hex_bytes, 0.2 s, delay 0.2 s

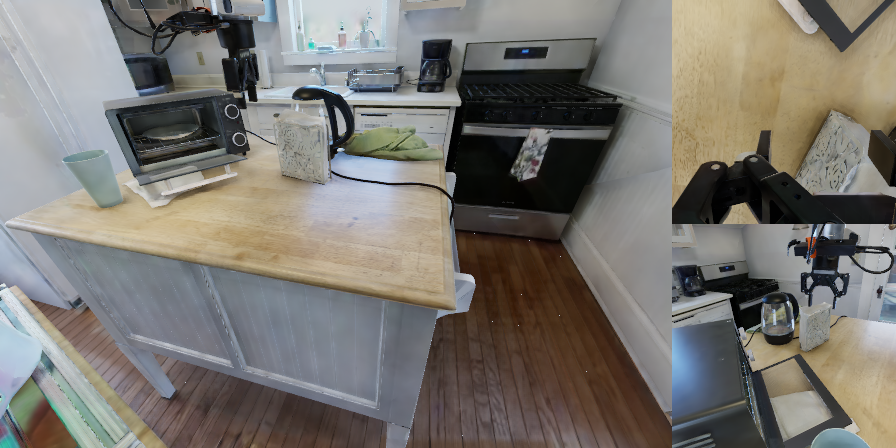R -219 118 732, -4 100 4, 10 -3 99, 73. Camera 336, -2 55 84, 100 4 0

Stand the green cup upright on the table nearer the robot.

AC07B284A7D38315924DC
